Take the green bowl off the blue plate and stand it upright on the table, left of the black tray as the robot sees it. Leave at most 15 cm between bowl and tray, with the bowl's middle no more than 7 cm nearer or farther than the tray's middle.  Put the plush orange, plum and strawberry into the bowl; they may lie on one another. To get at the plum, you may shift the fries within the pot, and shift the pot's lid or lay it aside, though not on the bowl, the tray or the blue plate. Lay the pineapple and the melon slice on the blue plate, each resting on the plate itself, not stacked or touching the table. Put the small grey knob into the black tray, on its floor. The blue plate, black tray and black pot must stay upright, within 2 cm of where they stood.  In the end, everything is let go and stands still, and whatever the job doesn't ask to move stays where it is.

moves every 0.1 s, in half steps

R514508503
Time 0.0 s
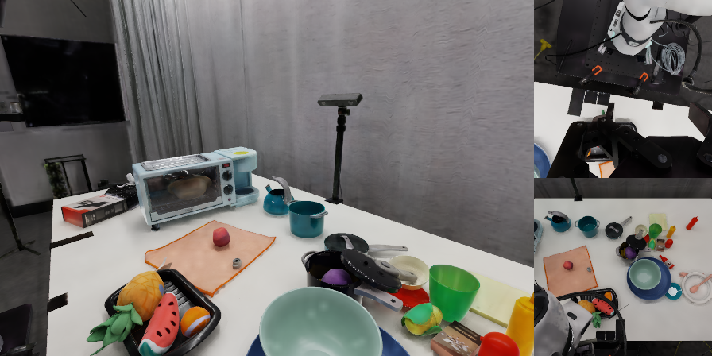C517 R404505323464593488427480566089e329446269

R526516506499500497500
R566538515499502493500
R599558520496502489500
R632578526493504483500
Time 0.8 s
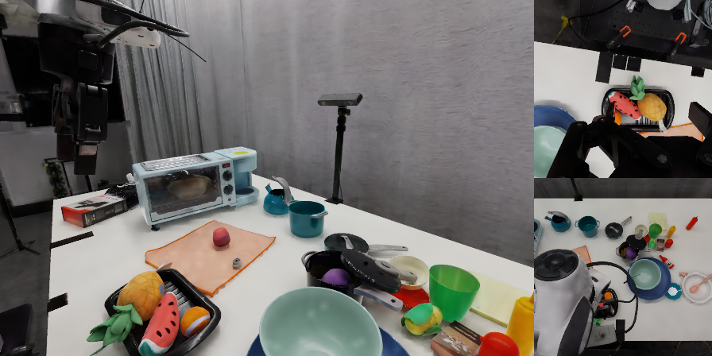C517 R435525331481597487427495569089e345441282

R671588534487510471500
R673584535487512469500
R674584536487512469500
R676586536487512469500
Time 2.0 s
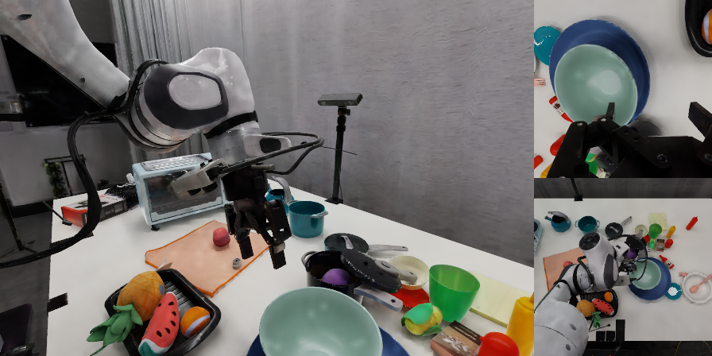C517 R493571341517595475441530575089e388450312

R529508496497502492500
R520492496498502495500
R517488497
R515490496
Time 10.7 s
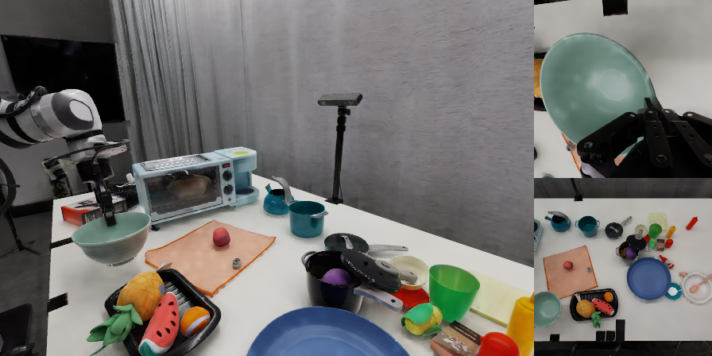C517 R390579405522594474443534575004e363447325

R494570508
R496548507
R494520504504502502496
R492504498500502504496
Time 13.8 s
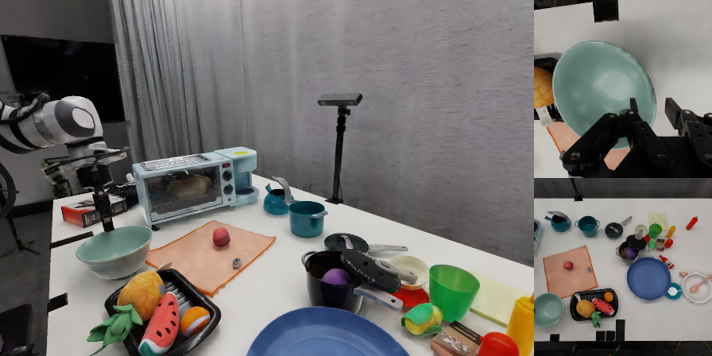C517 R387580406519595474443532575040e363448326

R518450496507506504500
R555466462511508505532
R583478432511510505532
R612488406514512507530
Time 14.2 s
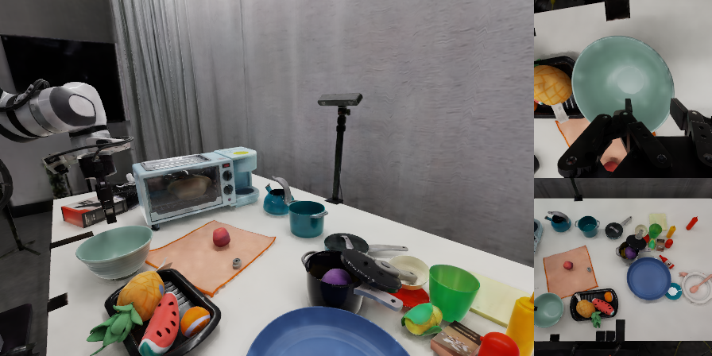C517 R394574401515596476445528579056e362445319

R625494392517512506520
R630496388517510506511
R628498387517510506500
R624498390519512507500
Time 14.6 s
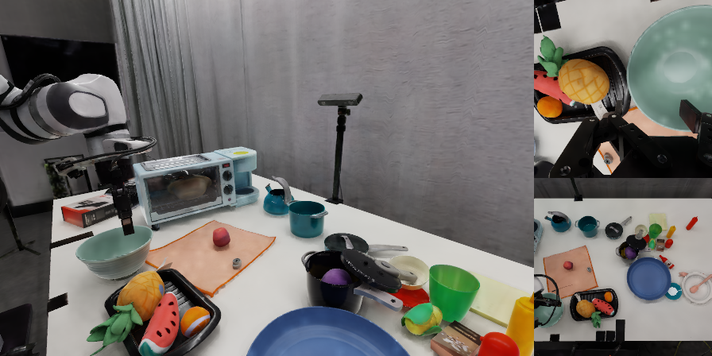C517 R413574385511598480449522583072e362442310

R623500392521514506500
R624506394521514506500
R626512395521514506500
R626524400521512508500
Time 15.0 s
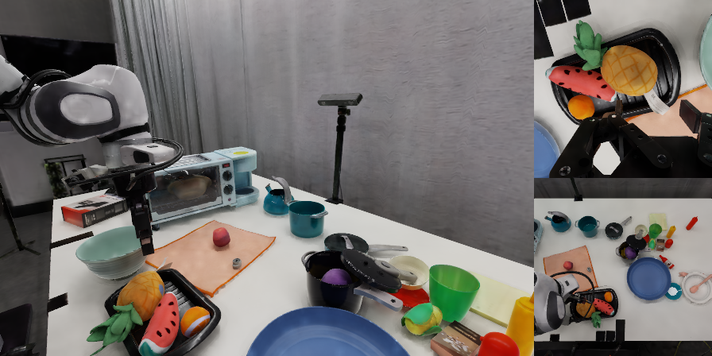C517 R434574365504599490456510589072e364441303

R628536401519512507500
R621544410515510505500
R616552419512508504500
R594546446506504501500
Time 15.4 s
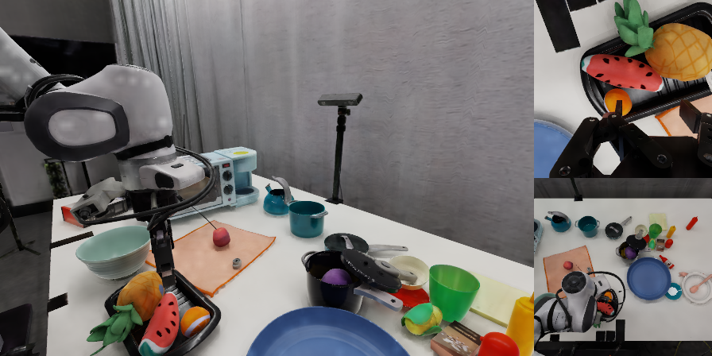C517 R449579349499600499462501592072e369442301

R577538467
R554526491
R538518504
R530512508
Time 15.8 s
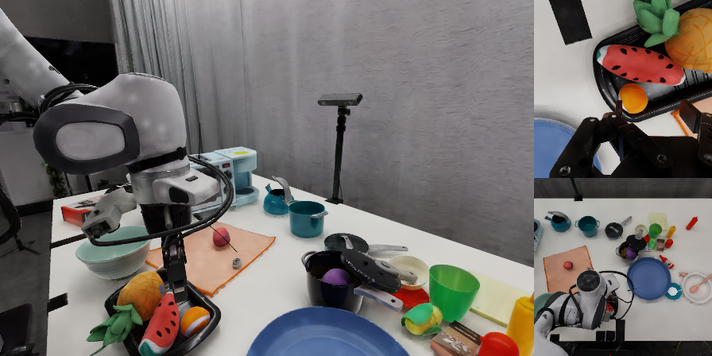C517 R455581346499600499462500592072e373443303

R527510509
R521508506
R514508503
R507506504
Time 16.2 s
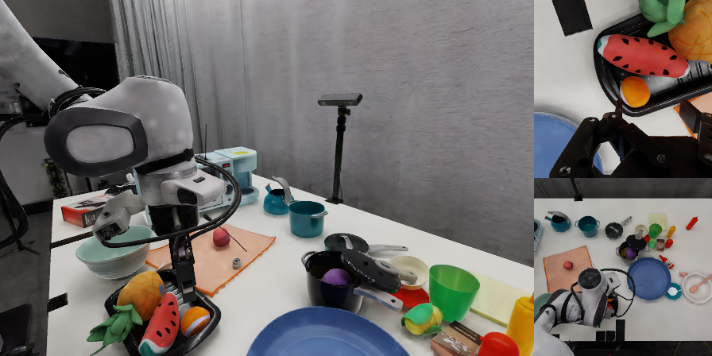C517 R458583346500600499462501592072e375444305

hold
hold
R497496501
R496496498
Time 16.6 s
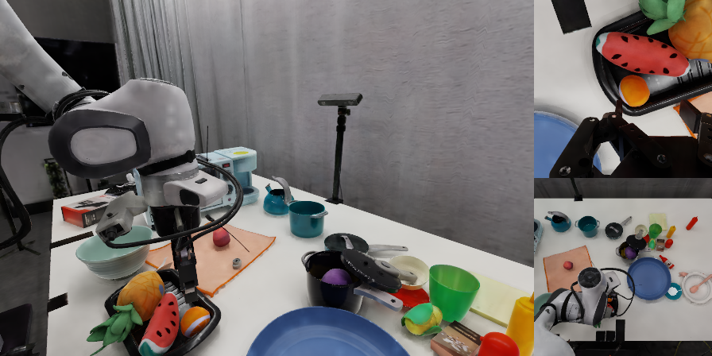C517 R458583347500600499462501592072e376444306

R496496498
R496496498
R496496498
R496496498
R496496498
R496496498
R496496498
R496498498
R495500497
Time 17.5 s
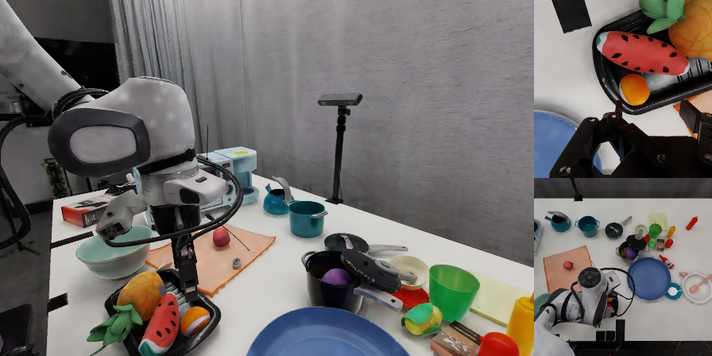C517 R458583347500600499462501592072e376444305

R495500497
R495500497
hold
hold
hold
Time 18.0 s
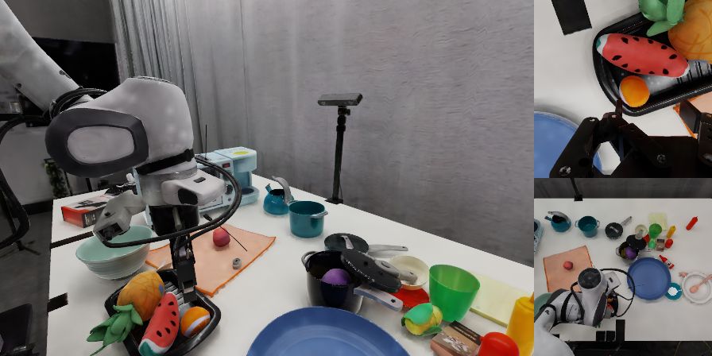C517 R458583347500600499462501592072e376444305

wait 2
R510514498503508499500
R520526496504514497500
R528550489504520497500
R533574483501522498500
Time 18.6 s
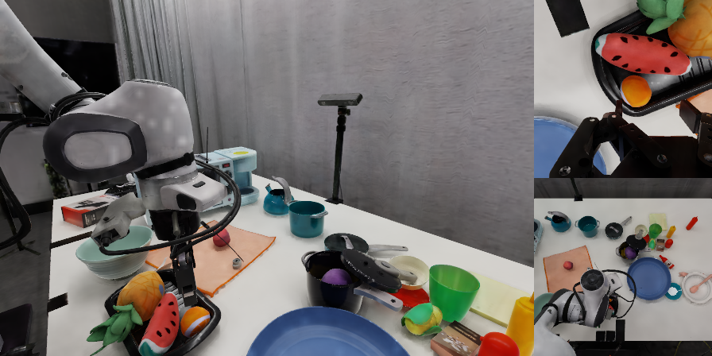C517 R459585346500600501467499594072e377444306

R526580488500514500500
R519578494500504500500
R517564502
R515550505
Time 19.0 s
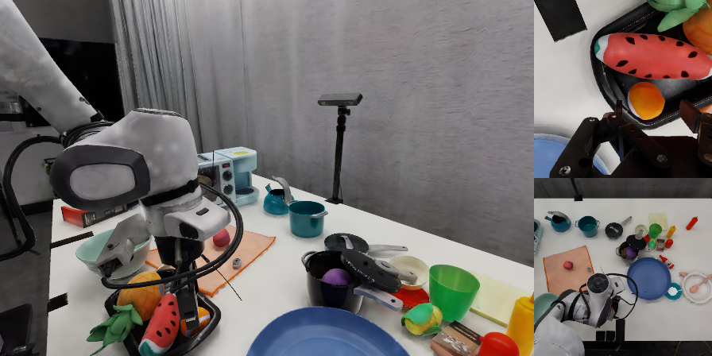C517 R459593344500600501471499596072e382447310

R512530504498498499500
R508516502
R509508504498498499460
R509508504498498499460
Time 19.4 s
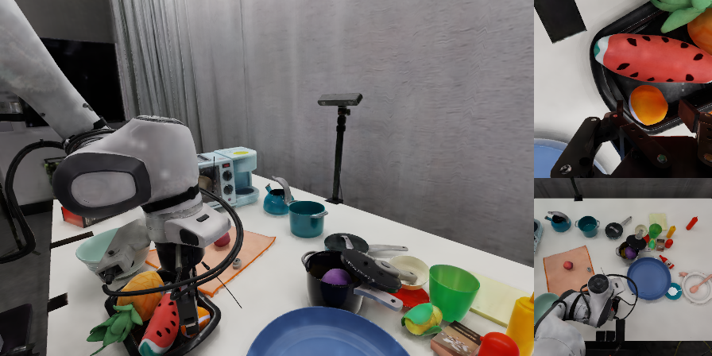C517 R459595343500600501471499596065e384448311

R509508504498498499460
R509508504498498499460
R509508504498498499460
R509508504498498499460
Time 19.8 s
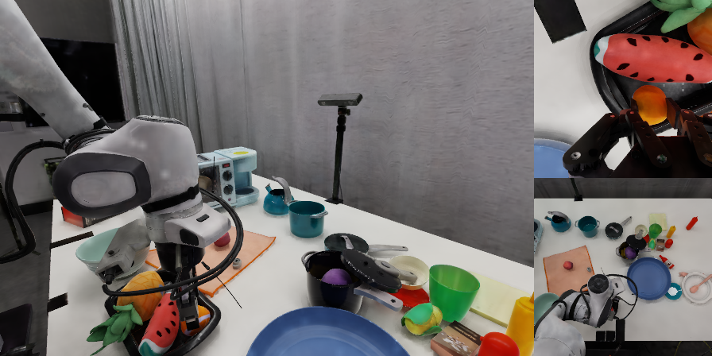C517 R459595343500600501471499596039e384448311

R509508504498498499461
R510508503498500499461
R511506501498500499461
R509504500
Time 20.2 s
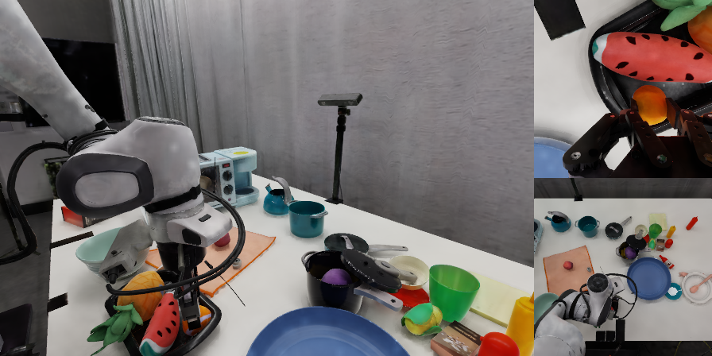C517 R460596344500600500470500595039e384448311

R507504499
R503502499
hold
hold
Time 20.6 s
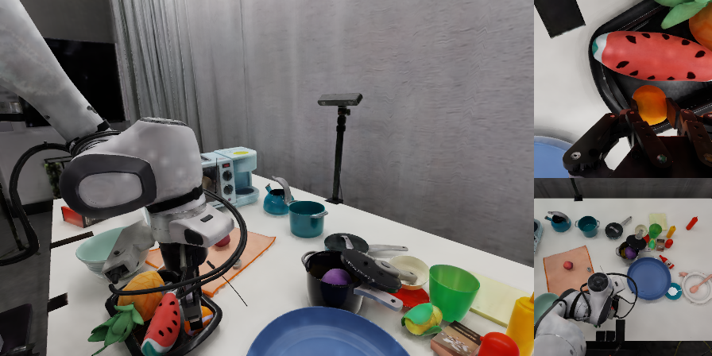C517 R460596344500600500470500596039e385449312

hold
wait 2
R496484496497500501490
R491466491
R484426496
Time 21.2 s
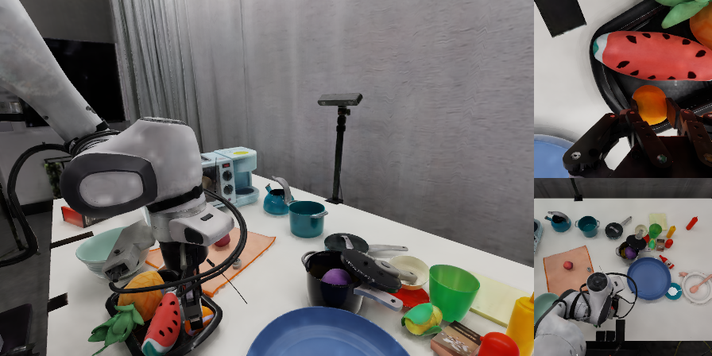C517 R460596344500600499470501596039e384448311

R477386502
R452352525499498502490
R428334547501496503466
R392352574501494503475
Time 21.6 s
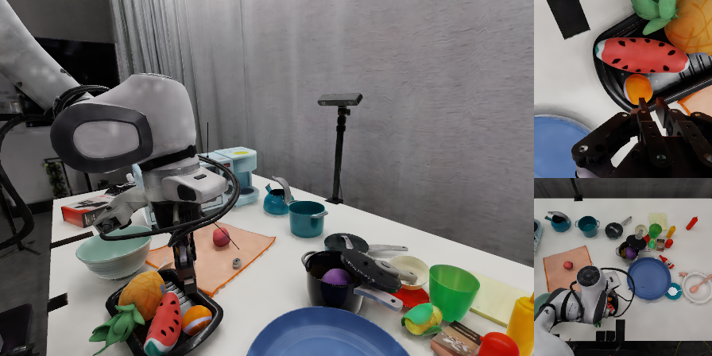C517 R458579348501600498470502595014e375443305

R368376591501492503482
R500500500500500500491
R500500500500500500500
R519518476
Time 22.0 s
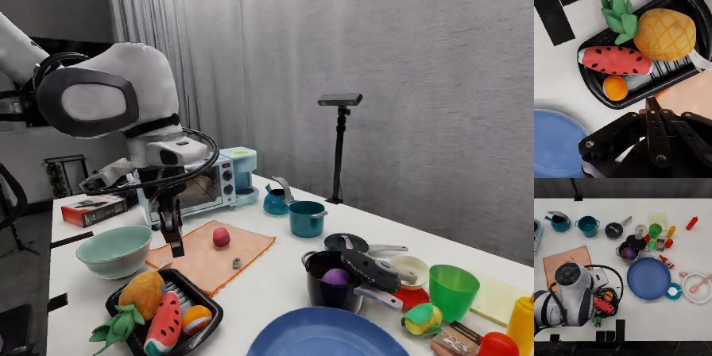C517 R453571355502600498470502595000e367441301

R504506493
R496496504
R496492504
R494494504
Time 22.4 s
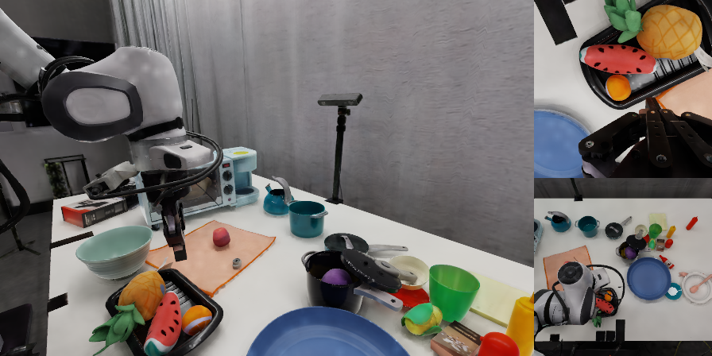C517 R453572355502600498470503595000e369441301

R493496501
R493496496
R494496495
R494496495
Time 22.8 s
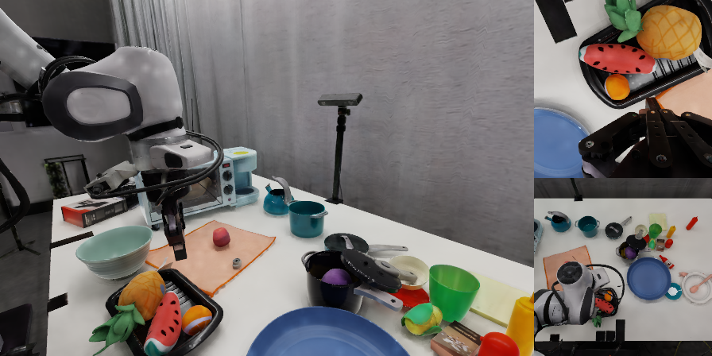C517 R453571355502600498468503595000e368441301

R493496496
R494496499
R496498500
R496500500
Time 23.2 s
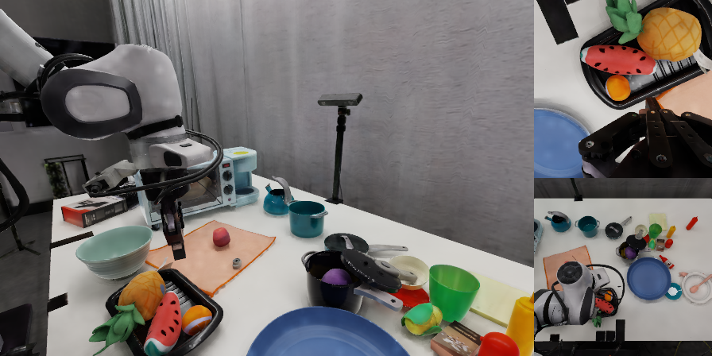C517 R453571354501600498468503595000e368441301

hold
hold
hold
R503510495502494501540
R508516488502486501540
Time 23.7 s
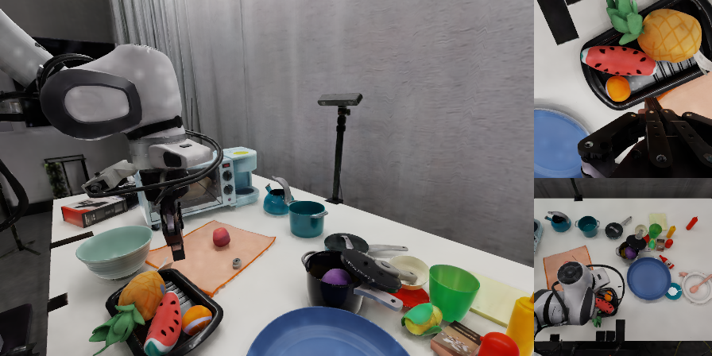C517 R453571354501600498467502594007e368441301

R520530479502468501540
R532542471504450502540
R540554469504440502540
R548560466504434502534
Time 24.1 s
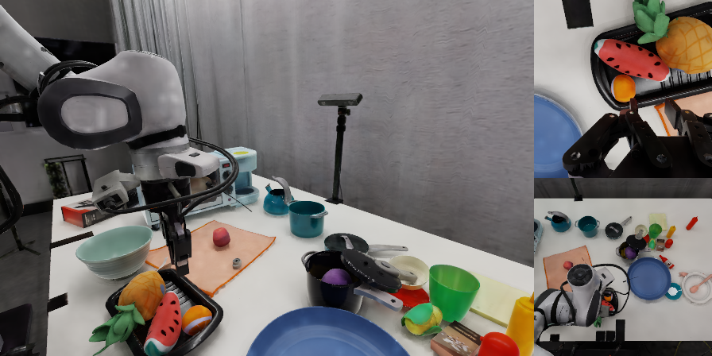C517 R454575349499600499445500583044e370442302

R546558470503446499524
R545550478503458499515
R537534489502476496506
R530522497502488496500
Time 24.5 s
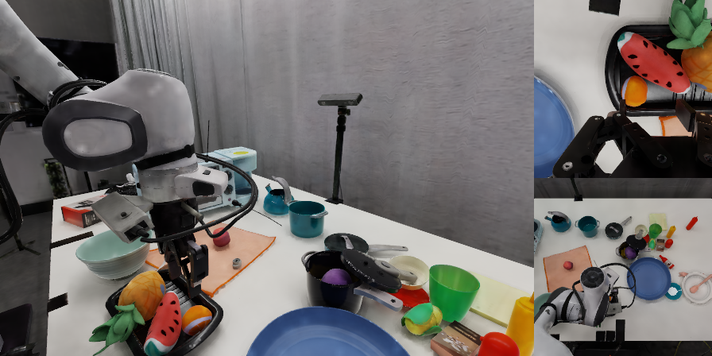C517 R457581345497600500429498570064e374443304

R527514504500494496500
R524510505
R524508505
R524510505
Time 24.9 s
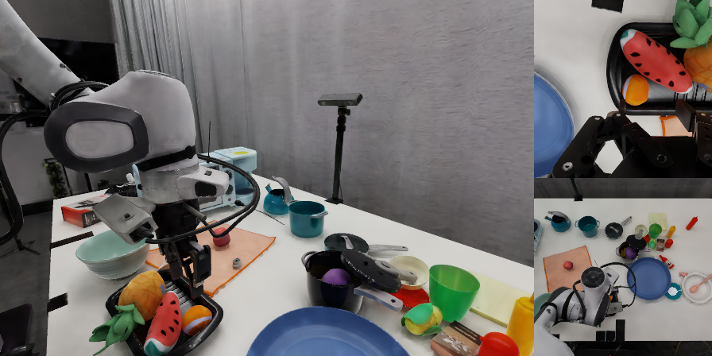C517 R458581345498600500428499569064e375443305

R521510504
R514508503
R508506502
hold
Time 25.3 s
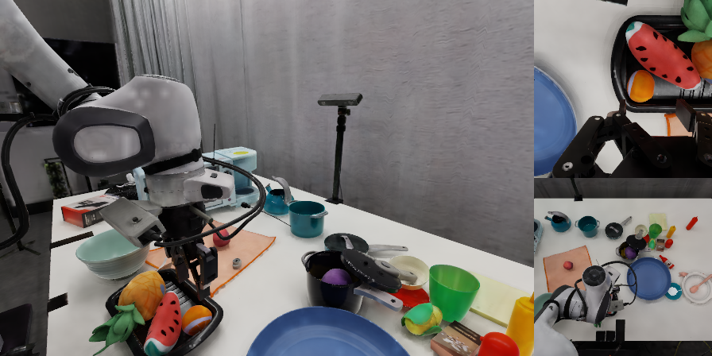C517 R461582346499600500427500569064e377444306

hold
R497496501
R498496499
R496496498
R496496498
R496496498
R496496498
R496496498
R496496498
R496496498
R496498498
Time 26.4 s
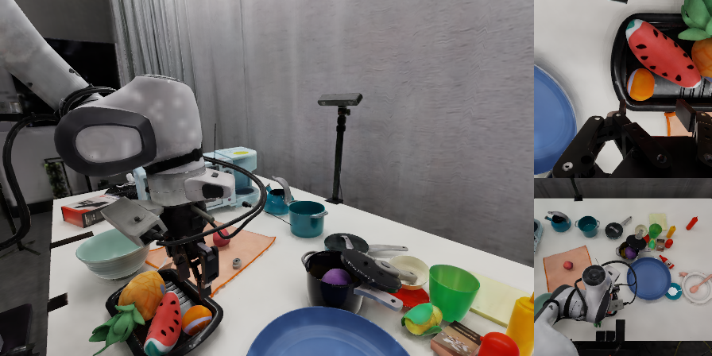C517 R461582346500600500427500569064e377444306

R496498498
R495500497
R495500497
R495502497
R496500498
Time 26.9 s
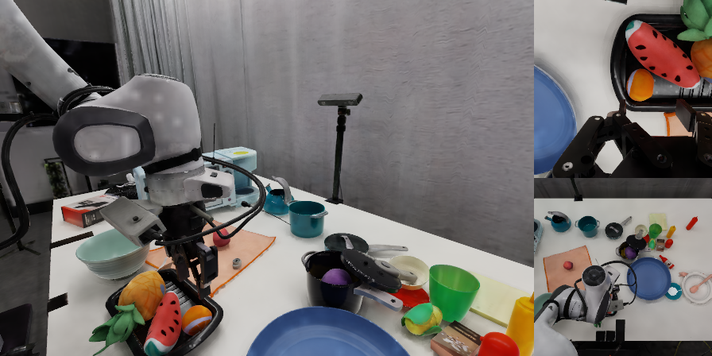C517 R460582346499600500427500569064e377444306

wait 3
R500514500503504499500
R501530503504506497500
R501554503504506497500
R500578504504504497500
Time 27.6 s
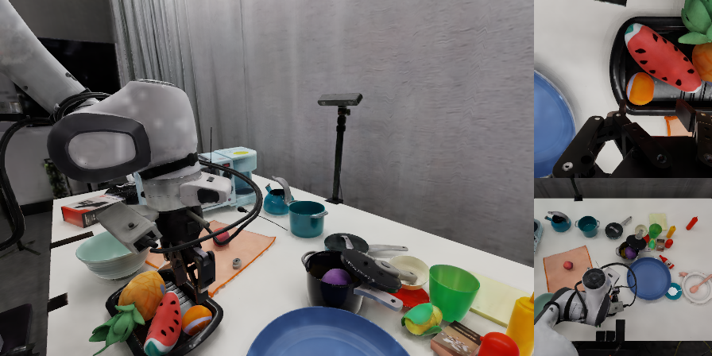C517 R459585345500600501428500569064e378445306

R505582507
R512578508
R516562508
R517550506
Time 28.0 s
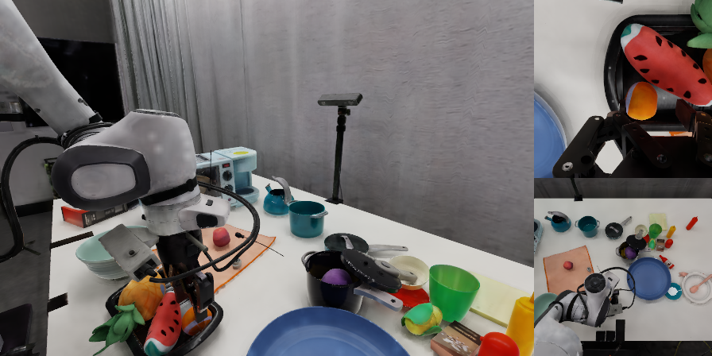C517 R458594345500600500429500570064e382447310

R513530504500502500500
R510514503499502502500
R511510505499502502491
R510512507499502502491
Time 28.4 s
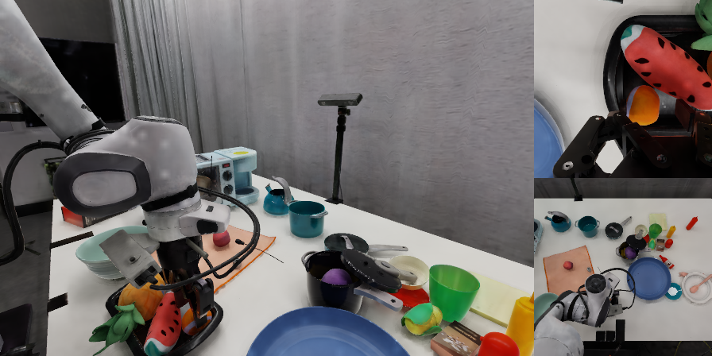C517 R458596345500600500429500570059e383448311

R508518506499502502487
R507522508499502502495
R507524508
R509522509
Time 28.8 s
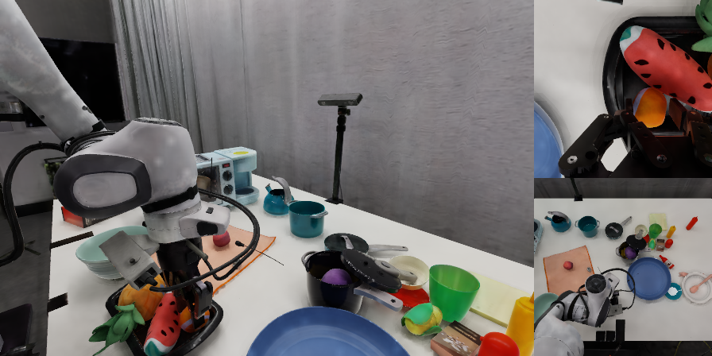C517 R458596344499600500429500570050e384448311

R511520510500502500460
R511516510500502500460
R513516511501502498460
R513516511501502498463
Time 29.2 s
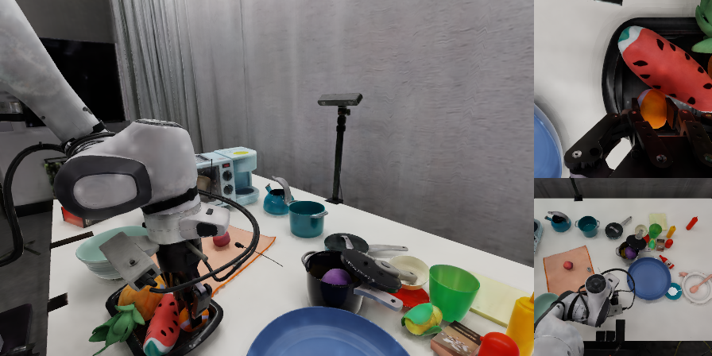C517 R458597344499600499428500570036e384448312

R513516511501502498465
R511514510500502500465
R509512509500502500465
R505510507
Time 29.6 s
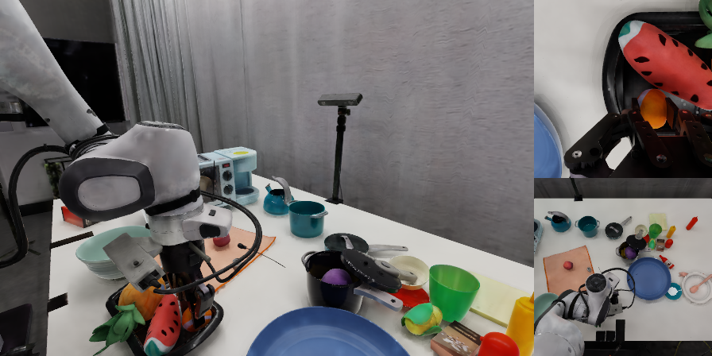C517 R459598345500600500429500570036e385449313

R504508506
R501508503
R501508503
R499508502
R499508502
R499508502
R499508502
R499508502
R499508502
R499508502
R499508502
R495490497
R490474493496502503490
R484434496496506503490
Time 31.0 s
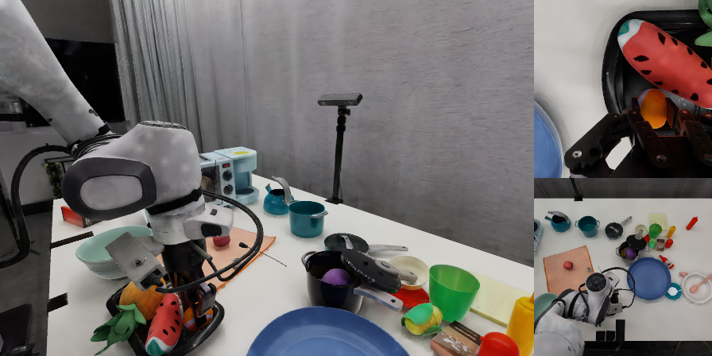C517 R459597346499600500429500571036e384449312

R478394500496510503490
R459356520497516501490
R437332536498522499490
R407344556499526497490
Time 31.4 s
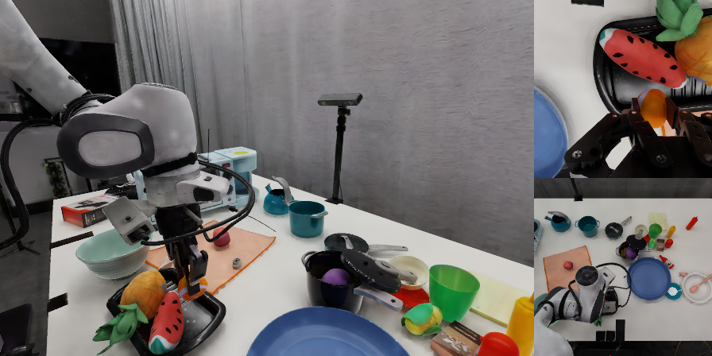C517 R456581352499600499436500576036e375444307

R383366569497530496490
R359408582498530499490
R347440587498530504490
R349468588498528504490
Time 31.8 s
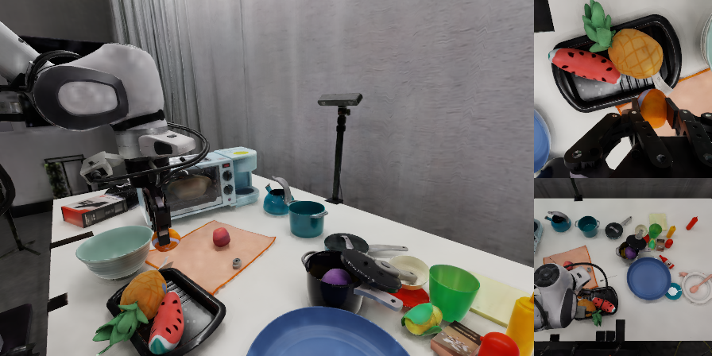C517 R438568369499600501447499585035e363440300

R357484590499528502490
R366502599499528502490
R376516606500526500490
R392548591499520497490
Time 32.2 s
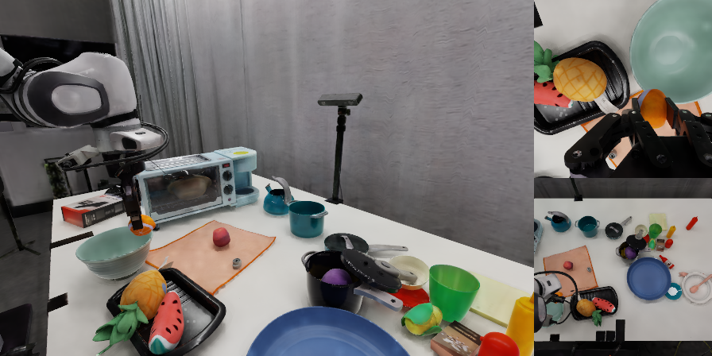C517 R417568386499600501458499591035e360441303

R410578578498514495490
R437610549497508496490
R461628525497506496490
R487614503
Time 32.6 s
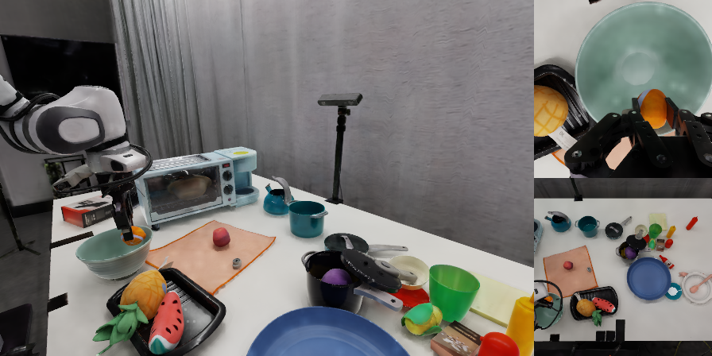C517 R406583396500600502462498593035e364443313

R504592493
R509560491
R513536493
R510510489497498496490
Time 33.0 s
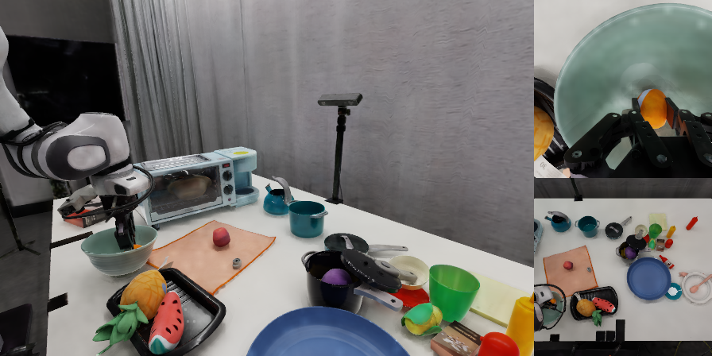C517 R405594396499600501463498593035e370447321

R508496484496498500490
R508494484
R508494484
R508494484496498500525
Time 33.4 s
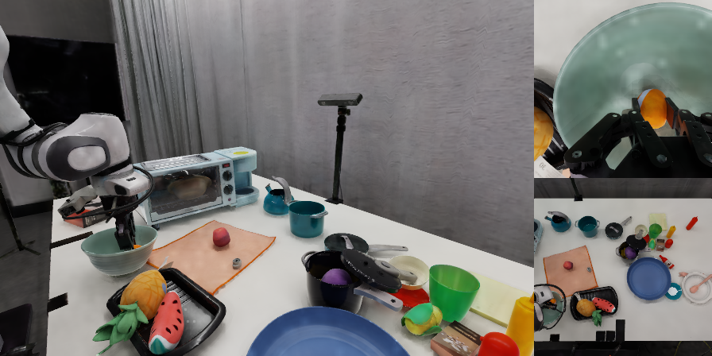C517 R405594396499600501463498593035e370447321

R508494484496498500525
R508494484496498500525
R506492487498498499518
R506492492499498497509
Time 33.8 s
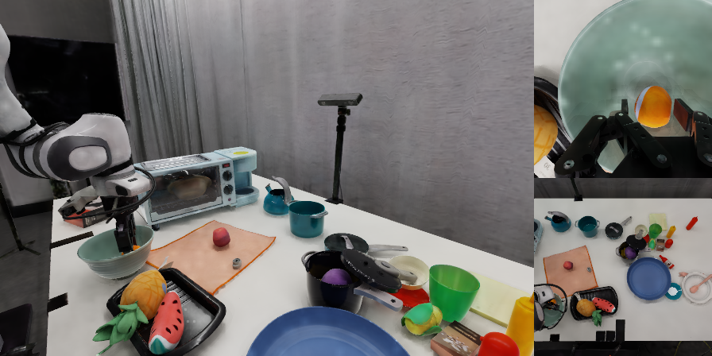C517 R405595395499600500463499593060e370447321

R503492495
R500492496
R497494496
R496496498
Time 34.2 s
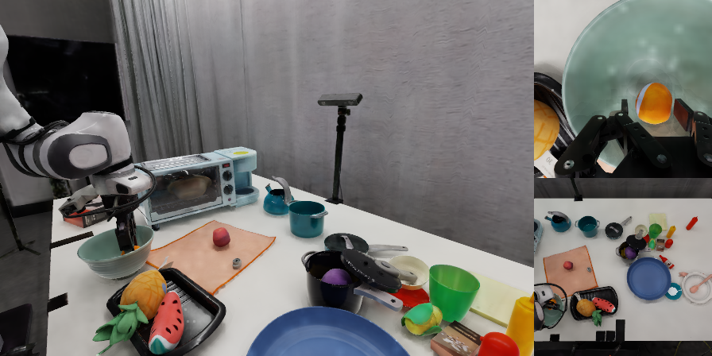C517 R406594395500600500462500592060e370446321

R496498498
R495500497
R495502497
R496502498
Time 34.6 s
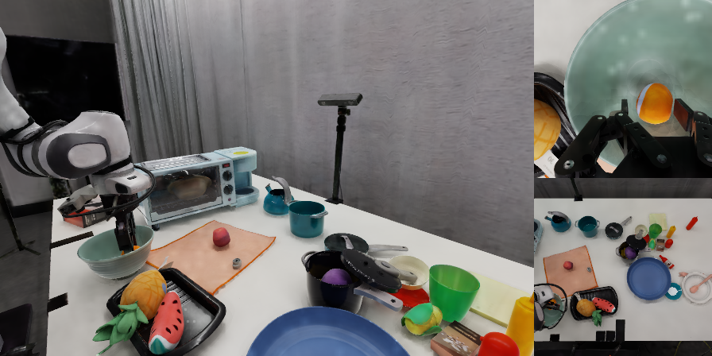C517 R406594394500600500462500592060e369446320

hold
hold
hold
hold
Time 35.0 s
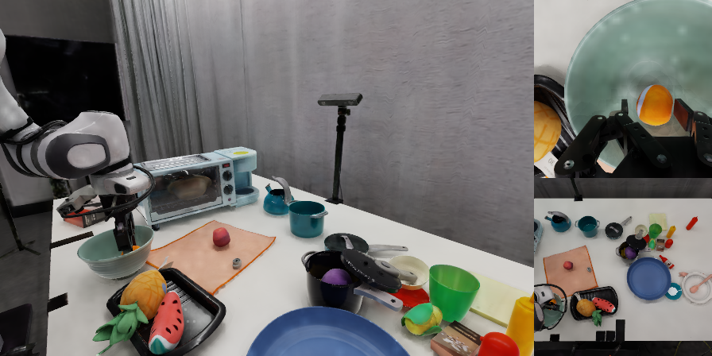C517 R406594394500600500462500593060e369446320

hold
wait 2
R502488501
R501474503
R504440497500482500500
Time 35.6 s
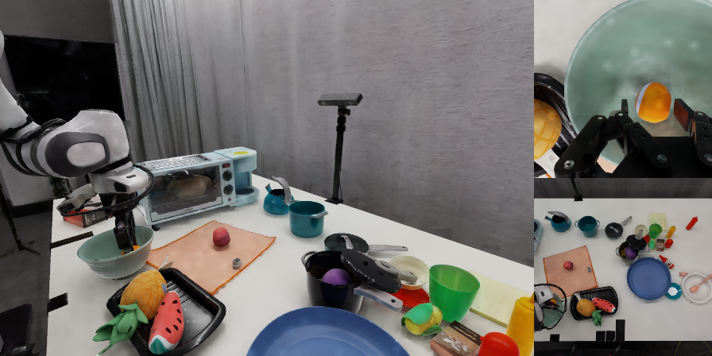C517 R406592395500600500462500593060e368446319

R505412489499468502500
R514404471499446502529
R522408460499432502529
R535438439500424504527
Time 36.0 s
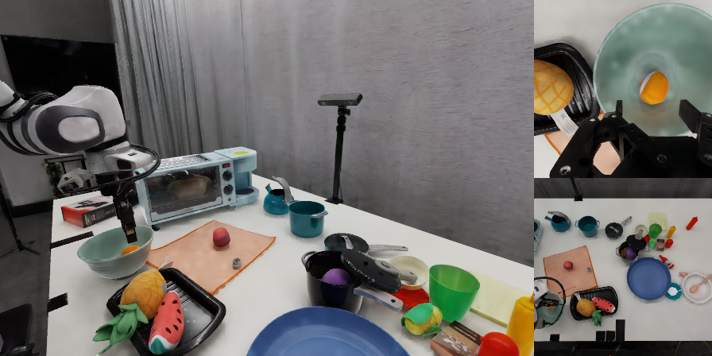C517 R409579392502600500440502580076e363442310

R540466424499420506517
R546488411499418506508
R549500406499418506500
R554504402499416506500
